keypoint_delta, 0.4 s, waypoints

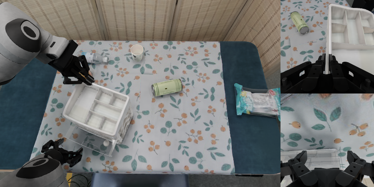R -299 785 95, 20 83 52, -91 -4 41, 85. L -202 613 316, 55 81 -22, -36 0 -93, 8. Camera 862, -1 92 39, 100 1 0

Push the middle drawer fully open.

R521428501442523474514525442 L500500499501500508496500495
